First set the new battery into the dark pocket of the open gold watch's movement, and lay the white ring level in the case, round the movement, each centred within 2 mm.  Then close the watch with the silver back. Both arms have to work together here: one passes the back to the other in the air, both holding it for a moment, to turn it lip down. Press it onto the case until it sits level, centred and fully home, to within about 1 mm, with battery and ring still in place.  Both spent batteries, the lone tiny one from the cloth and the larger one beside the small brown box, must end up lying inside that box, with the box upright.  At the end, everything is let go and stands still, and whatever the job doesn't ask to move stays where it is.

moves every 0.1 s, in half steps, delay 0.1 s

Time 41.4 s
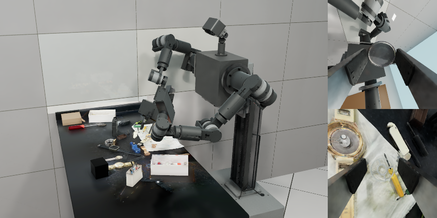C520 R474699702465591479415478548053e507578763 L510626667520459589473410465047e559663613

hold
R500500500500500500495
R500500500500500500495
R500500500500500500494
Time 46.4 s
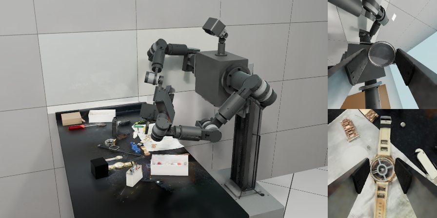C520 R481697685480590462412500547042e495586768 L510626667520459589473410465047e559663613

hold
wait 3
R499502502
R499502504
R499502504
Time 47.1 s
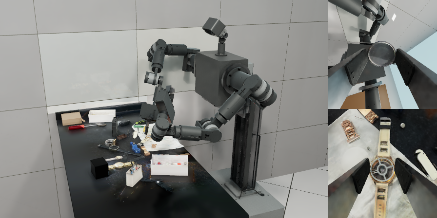C520 R481698685480590462412500547042e494587768 L510626667520459589473410465047e559663613

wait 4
R502500501
R503500503
R503502503
hold
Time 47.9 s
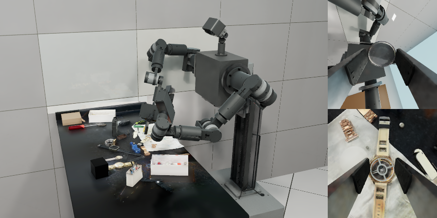C520 R481698685480590462412500547042e494587768 L510626667520459589473410465047e559663613

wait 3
R502500501
R504500501
hold
hold
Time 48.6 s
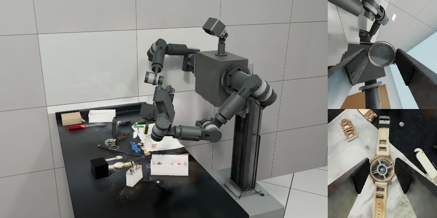C520 R481698686479590462412500547042e494586768 L510626667520459589473410465047e559663613

hold
hold
R500500500500500500514
R500500500500500500508
hold
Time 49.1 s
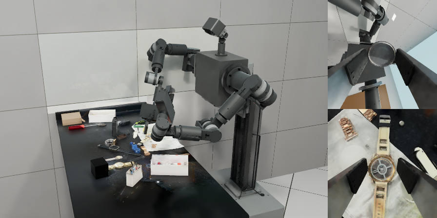C520 R481698686479590462412500547052e494586768 L510626667520459589473410465047e559663613

hold
hold
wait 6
R501490498
R500480500
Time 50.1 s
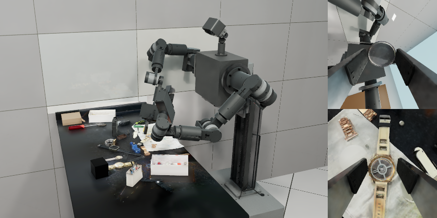C520 R481698686480591463412500547050e495585769 L510626667520459589473410465047e559663613

R508456496493498502512
R513438494487494501512
R523422489475490504500
R531414486468486505500
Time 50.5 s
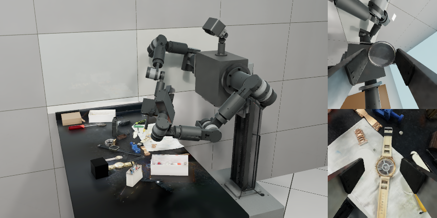C520 R485686685481586453410504544062e497577773 L510626667520459589473410465047e559663613

R533416485467486507500
R531422486468488505500
R528430489472486507500
R525434490475488505500
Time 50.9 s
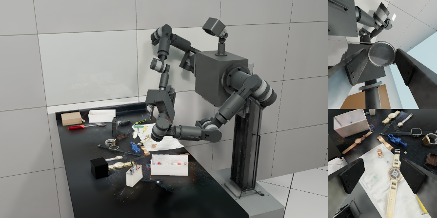C520 R492669682483572432406509533062e507564778 L510626667520459589473410465047e559663613

R527438491476494506500
R525440490476498506500
R526432488472502507500
R530426488470506506500e574476496
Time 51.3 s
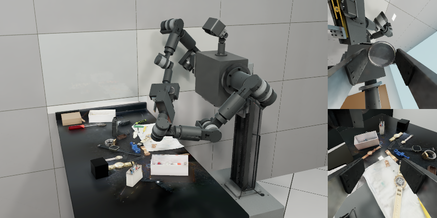C520 R498656680483557420405512529062e524555776 L510626667520459589473410465047e559663613

R533416485467508507500e561480503
R537408486463508503500
R536408483462508505500
R534410483466508506500
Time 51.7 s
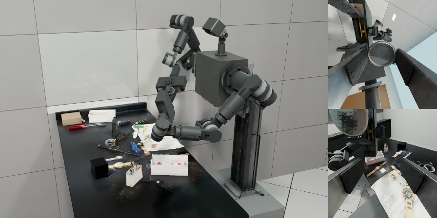C520 R505638677476534409406516531062e536552776 L510626667520459589473410465047e559663613

R527426480472502507500e499494508
R519440477479498505500e460496511
R506468479487500500500
R503488482493500502500
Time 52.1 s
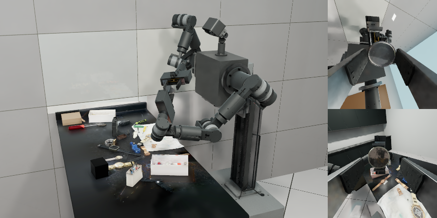C520 R510625672475518405406517528062e538551776 L510626667520459589473410465047e559663613

R500500489e463506501
R498502493e450504509
R498502495
hold
